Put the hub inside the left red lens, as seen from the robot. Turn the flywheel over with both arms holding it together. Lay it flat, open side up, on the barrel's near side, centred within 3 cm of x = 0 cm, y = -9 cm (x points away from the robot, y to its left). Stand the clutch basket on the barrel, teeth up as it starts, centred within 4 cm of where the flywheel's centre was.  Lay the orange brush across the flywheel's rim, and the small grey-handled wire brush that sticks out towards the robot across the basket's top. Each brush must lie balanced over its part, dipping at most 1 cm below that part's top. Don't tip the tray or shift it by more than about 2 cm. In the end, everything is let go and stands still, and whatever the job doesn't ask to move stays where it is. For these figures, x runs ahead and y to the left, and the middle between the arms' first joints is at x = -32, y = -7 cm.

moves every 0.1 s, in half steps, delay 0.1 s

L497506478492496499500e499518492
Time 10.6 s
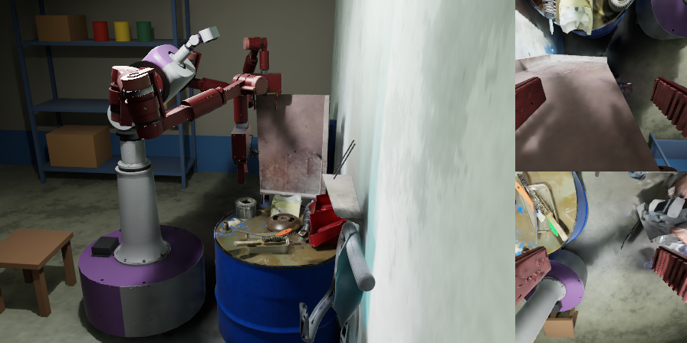C519 R486627597502600498491498400092e427562529 L509611789502600499401502510092e484595854

L493518422470486497500e490564469
L485522371443472498500e474616445
L477514354424458505500e448650430
L477496372419450513500e423654426
L486486411432454518500e420626433
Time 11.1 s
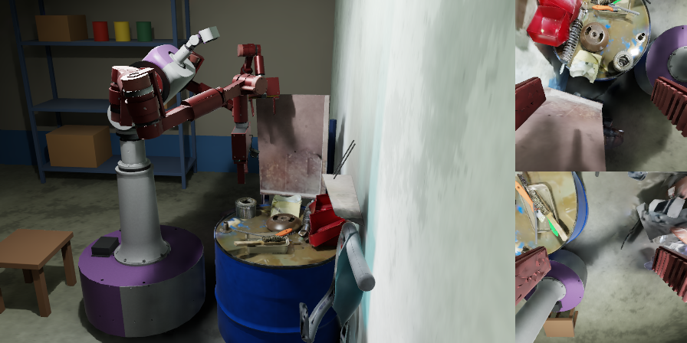C519 R486627597502600498491498400092e427562529 L507613763509589456402501481092e477617843

L495490452455470515500e440578455
L498498482483490506500e474532481
L500500496
hold
hold
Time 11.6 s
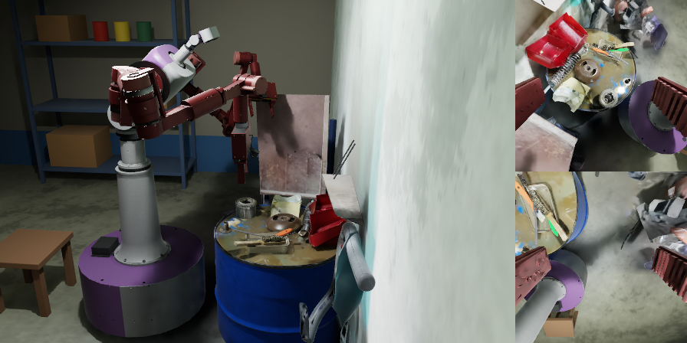C519 R486627597502600498491498400092e427562529 L505612754513576436408486465092e466633834

hold
L502506496500498502500e498504496
L505520489503494506500e495506494
L508540483505488511500e491508493
L511560475510482515500e487512489
L510580469514478517500e484516486
L508596463516476516500e482518482
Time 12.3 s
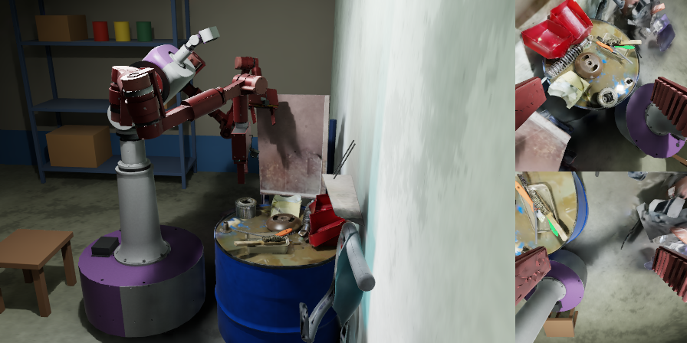C519 R486627597502600498491498400092e427562529 L508622750513581443414481453092e465635832

L501610460520472516500e478520480
L493622459522470516500e475522477
L485628455521470512500e473524473
L474632453523470507500e469526471
L464630452523472503500e468526467
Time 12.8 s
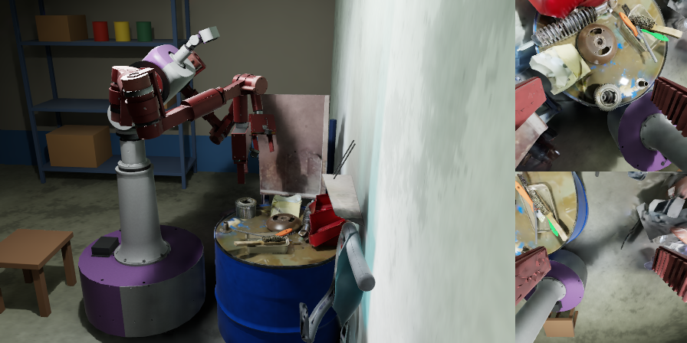C519 R486627597502600498491498400092e427562529 L507653739516592464434483427092e458641826

L452626451522476497500e464526466
L442616448517480492500e460526466
L431606443513482490500e458526467
L423594440511486487500e458524465
L418578439504490483500e456522467
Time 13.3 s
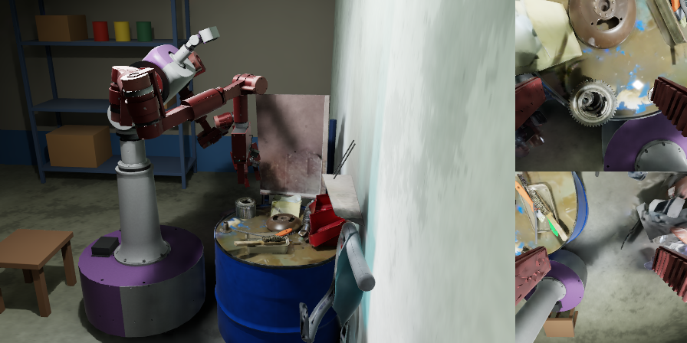C519 R486627597502600498491498400092e427562529 L493685725528595484452499412092e448648818

L412562438500494484500e454520471
L410550438496498484500e456518471
L410538438492500485500e459516475
L413526444490502487500e463512476
L422516451491502489500e467510480
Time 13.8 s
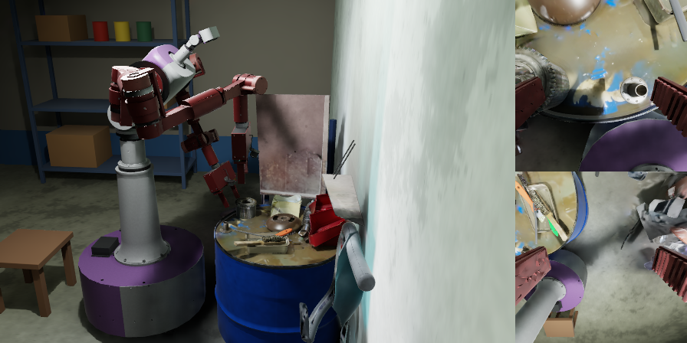C519 R486627597502600498491498400092e427562529 L470699708543589482457503410092e438652810

L435510461491502491500e474508483
L450504469493502495500e481506488
L472502483496502496500e487504491
L491502493e496502498
hold
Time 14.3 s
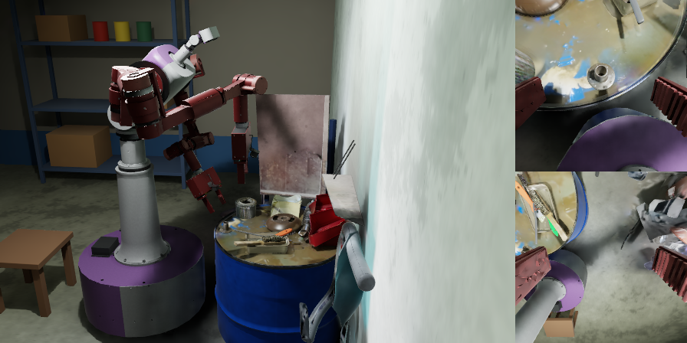C519 R486627597502600498491498400092e427562529 L457701700548584476455500411092e432654806

hold
hold
hold
L504510496500500500460
L507522495500500500460
L507526495500500500469
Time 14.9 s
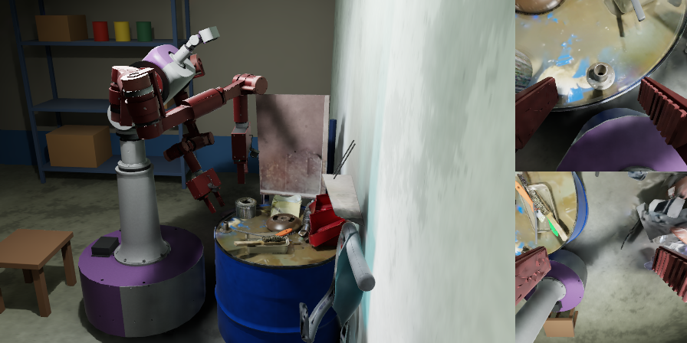C519 R486627597502600498491498400092e427562529 L457703700548584476455500411063e432654807

L509524495500500500482
L506516497502500502494
L506516497
L509522495
L509526495
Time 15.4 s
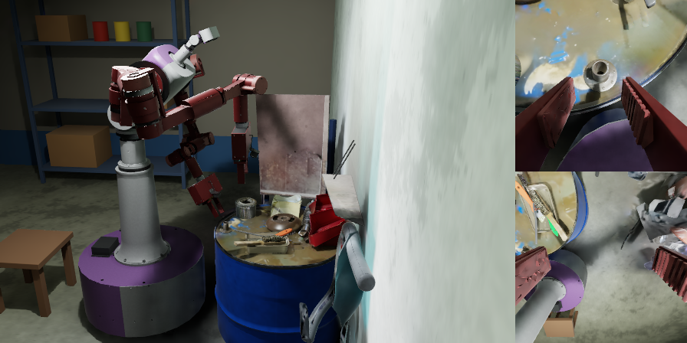C519 R486627597502600498491498400092e427562529 L458709699547585477455500411039e433654806

L507526493
L506516495
L507514495
L511520495
L513524494
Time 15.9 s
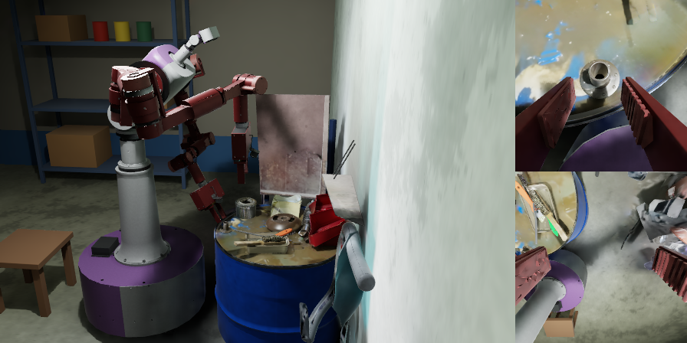C519 R486627597502600498491498400092e427562529 L461714698547585477455500411039e433654805

L515524494
L513522492
L507514495
L506510497
L507514495
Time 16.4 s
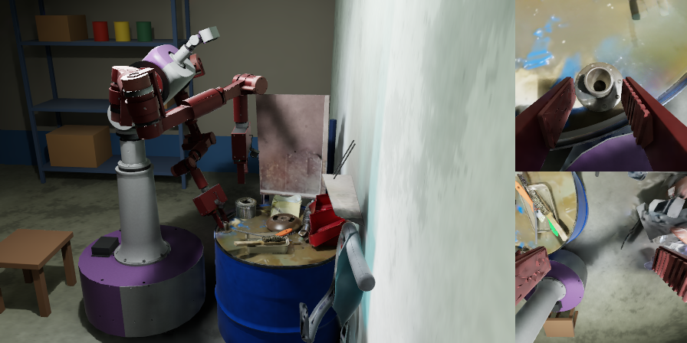C519 R486627597502600498491498400092e427562529 L463719696547585477455500411039e435654804

L507512495
L506506497
L502502500500500500461
L500500500500500500461
L500500500500500500477
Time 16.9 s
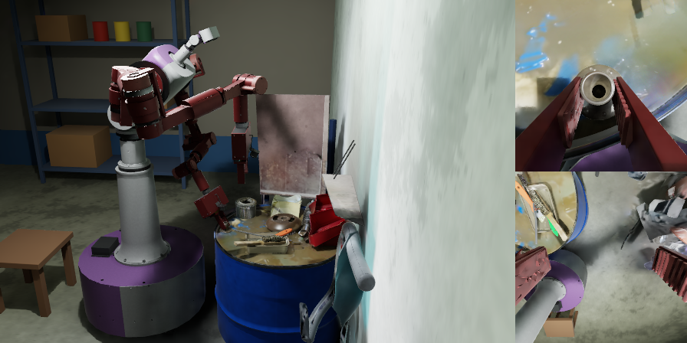C519 R486627597502600498491498400092e427562529 L465722695547585477455500411023e435654804

L500500500500500500477
L500500500500500500477
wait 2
L500492498
L500484500
L500472500
L500462500
L502438500
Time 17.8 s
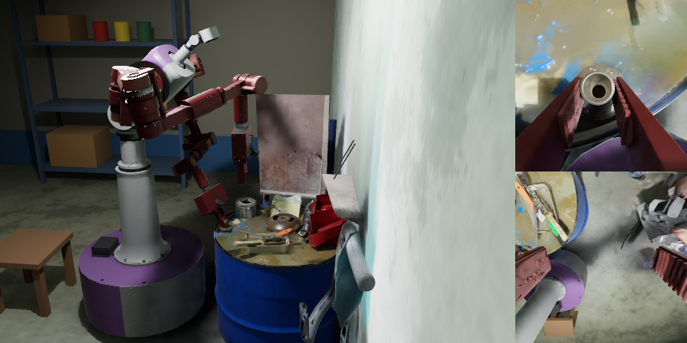C519 R486627597502600498491498400092e427562529 L464718696547585477455500411023e436653804

L502416498
L516412498
L530414499
L542418499
L550420500
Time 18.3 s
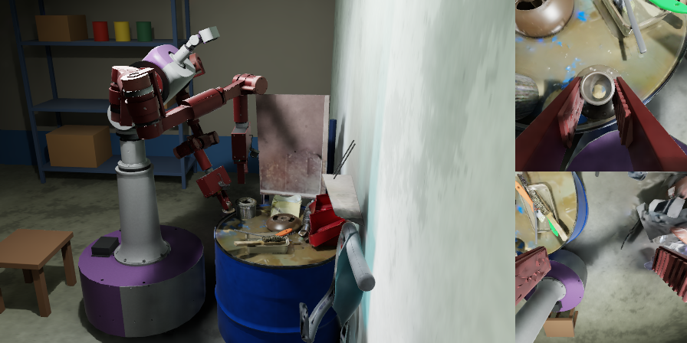C519 R486627597502600498491498400092e427562529 L469696696547585477455501411023e440652801

L554420500
L554422500
L540442499
L526460499e507496487
L512480501e497500492
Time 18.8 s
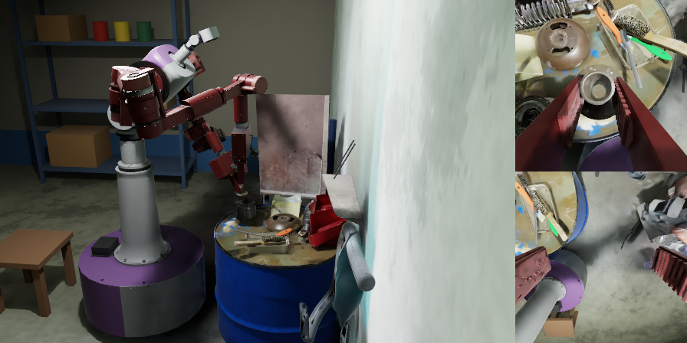C519 R486627597502600498491498400092e427562529 L482677696547585477455501411023e448649796

L504494500
hold
hold
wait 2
L520504500e504498502
L574508500502498498490e516492498
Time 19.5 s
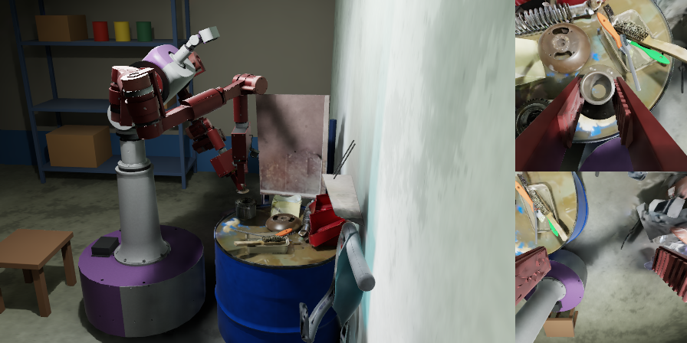C519 R486627597502600498491498400092e427562529 L484676696547585477455500411023e449649795

L642512506506496495490e534484494
L695510516506494495490e547478491
L723508531504494498490e553472488
L729504546500494500490e555470488
L712500554496492500490e553468488
